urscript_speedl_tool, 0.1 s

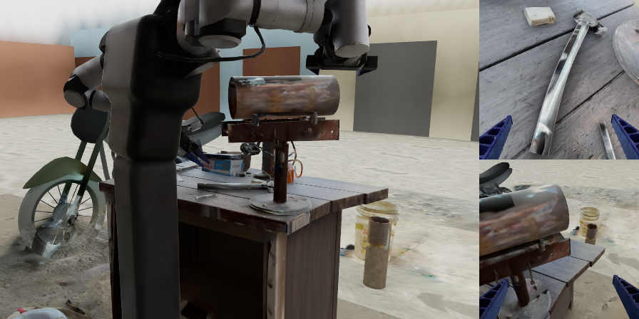R 260 -22 1113, 15 26 95, 99 2 -16, 103. L -132 311 1552, 77 64 5, 31 -31 -90, 98. Camera 417, 0 19 98, 100 0 0

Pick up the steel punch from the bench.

speedl(in_tool([0.085, 0.001, -0.007, 0.17, 0.13, -0.05]), a=5) # right
rq_move(0) # right
speedl(in_tool([0.005, 0.009, 0.011, 0.00, 0.00, 0.00]), a=5) # left
rq_move(14) # left
